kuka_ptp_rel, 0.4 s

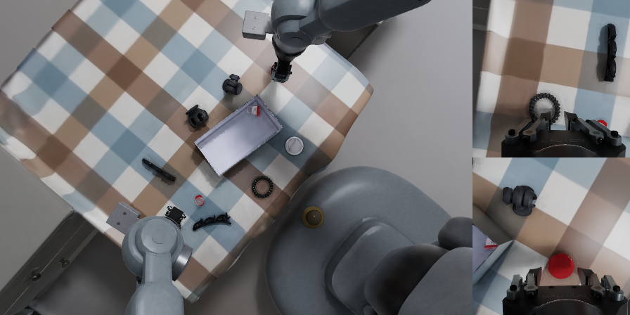R joints 18 67 -109 64 116 -34 5, 470 -210 40, 0 0 -100, 49 -87 0, 54. L joints 17 -50 50 -78 -122 30 -54, 427 228 39, 7 1 -100, 17 -99 0, 21. Camera 373 57 952, 4 -4 -100, -76 -65 0

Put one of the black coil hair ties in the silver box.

R: GRIP(54.4)
L: PTP_REL {A1 -0.71, A2 -1.64, A3 2.90, A4 3.42, A5 0.64, A6 -1.21, A7 3.12}
L: GRIP(19.8)
